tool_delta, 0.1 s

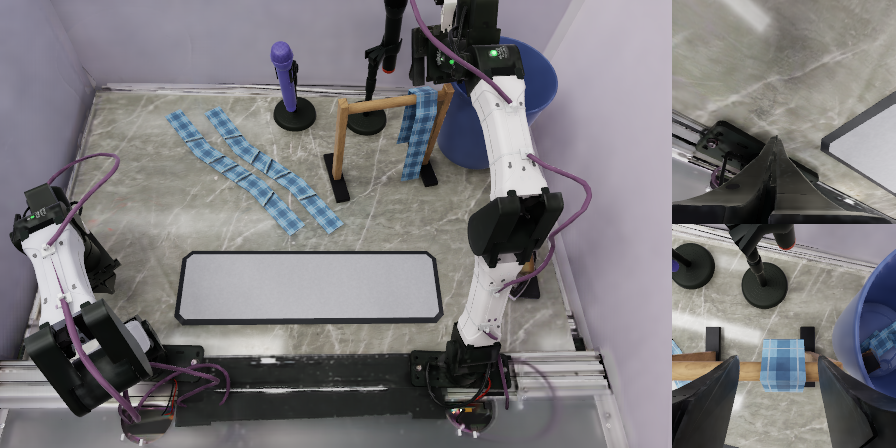R 220 668 731, -21 59 78, 97 1 25, 66. L -392 888 346, -11 99 12, 73 0 68, 0. Camera 980, 5 87 49, 100 -6 0

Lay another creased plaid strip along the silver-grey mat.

R477474453505499495501 L500500500500500500500
